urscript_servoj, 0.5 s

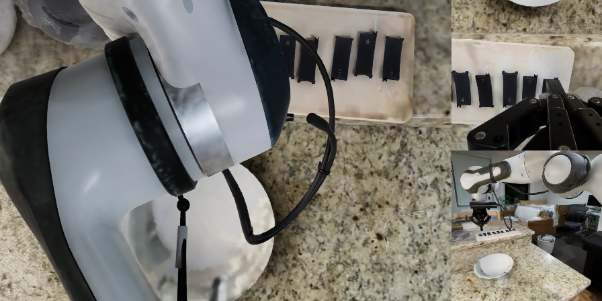R joints 15 44 11 -57 -9 104 25, 722 277 188, 6 -2 -100, -1 100 -2, 2. Camera 554 222 803, 12 1 -99, 3 -100 -1
servoj([0.2704, 0.7687, 0.1836, -0.9999, -0.1652, 1.8234, 0.4411])
rq_move(250)

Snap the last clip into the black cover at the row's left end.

servoj([0.2814, 0.8793, 0.1785, -0.8496, -0.1687, 1.8013, 0.4413])
rq_move(252)
